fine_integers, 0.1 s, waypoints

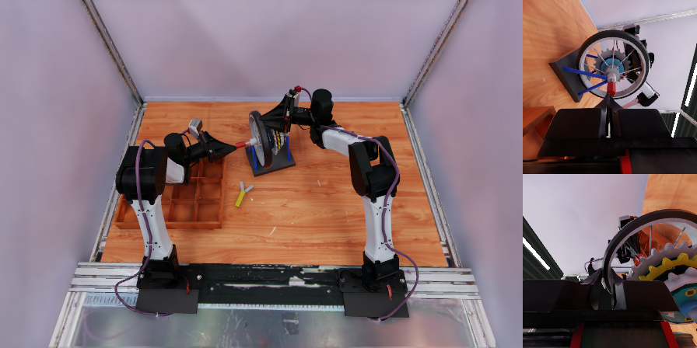R 449 27 221, 16 99 0, -5 1 -100, 17. L 408 134 125, 50 -87 -2, -12 -9 99, 0. Camera -181 8 936, 51 3 -86, 2 -100 -2
44901,2695,22107,-15597,1699,-824,1711,40754,13444,12518,15895,2989,5253,0

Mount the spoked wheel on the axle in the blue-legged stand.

44835,2724,22081,-15594,1672,-889,0,41704,11372,12601,15817,3093,5440,0
